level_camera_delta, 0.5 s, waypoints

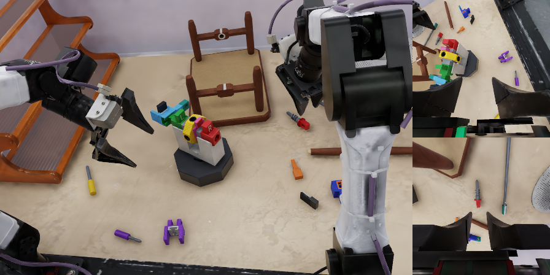R 136 624 651, -15 94 32, 88 -1 47, 36. L -223 549 510, 80 55 -24, -42 23 -88, 77. Camera 701, -12 73 68, 99 16 0

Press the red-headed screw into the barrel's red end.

R500520500498498502499 L500500500500500500501
